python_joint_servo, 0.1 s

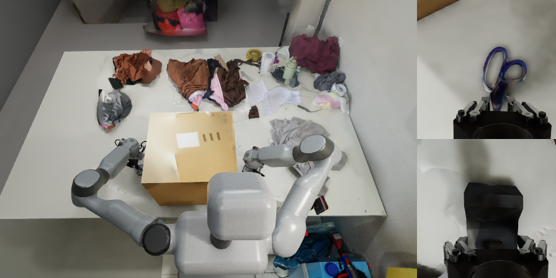R joints 52 58 -122 108 -4 -18 -43, 485 -235 28, 33 -18 -93, 48 88 0, 81. L joints 143 29 -79 -78 4 -2 55, 483 506 12, 7 16 -98, -93 36 0, 27. Camera -101 27 1352, 50 1 -87, -1 -100 -2
right.servo_j([0.904, 1.011, -2.125, 1.889, -0.071, -0.316, -0.742])
right.gripper.move(0.081)
left.servo_j([2.491, 0.511, -1.371, -1.354, 0.072, -0.029, 0.963])
left.gripper.move(0.027)

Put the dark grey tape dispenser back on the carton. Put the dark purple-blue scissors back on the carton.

right.gripper.move(0.039)
left.servo_j([2.493, 0.506, -1.370, -1.361, 0.073, -0.027, 0.961])
left.gripper.move(0.000)
